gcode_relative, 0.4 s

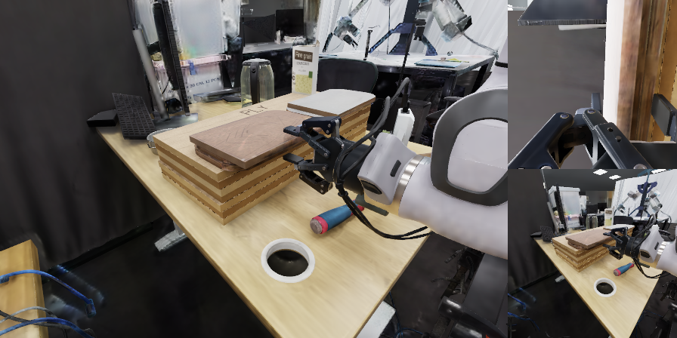R 470 202 159, 100 9 0, 0 0 -100, 54. Camera 164 513 357, 70 -51 -50, -61 -79 -4

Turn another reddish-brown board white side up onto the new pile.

G91 G1 X0.3 Y-0.1 Z0.5 A0.0 B0.2 C0.1 S0.0
